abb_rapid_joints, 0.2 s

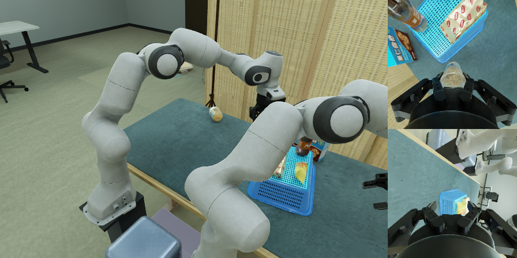R joints -15 43 -47 -84 42 62 56, 406 -567 225, -17 75 -64, -14 62 77, 85. L joints -14 31 -19 -87 11 116 40, 610 -86 221, 0 0 -100, -87 49 0, 51. Camera -369 -435 856, 65 50 -57, 61 -79 1
T_ROB_R: MoveAbsJ [-14.9,42.5,-47.4,-83.9,41.7,62.4,56.0], vmax, fine, tool0;
T_ROB_R: g_MoveTo 84.5;
T_ROB_L: MoveAbsJ [-14.1,31.1,-18.9,-86.6,10.6,115.8,39.7], vmax, fine, tool0;
T_ROB_L: g_MoveTo 51.1;

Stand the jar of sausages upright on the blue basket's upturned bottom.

T_ROB_R: g_MoveTo 84.8;
T_ROB_L: MoveAbsJ [-21.1,40.1,-17.5,-71.3,11.8,109.7,28.7], vmax, fine, tool0;
T_ROB_L: g_MoveTo 11.3;
